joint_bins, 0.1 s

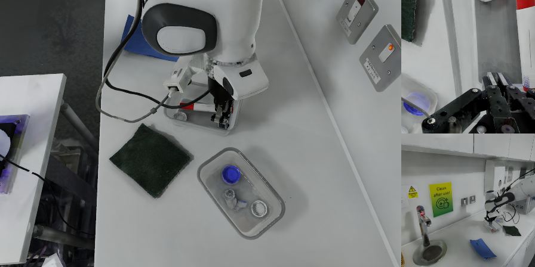R joints 17 30 -21 -98 4 128 20, 674 -41 21, 2 -14 -99, 40 91 -12, 7. Camera 598 -340 555, 3 45 -89, 100 -7 0

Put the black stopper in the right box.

128 128 129 129 127 127 129 0
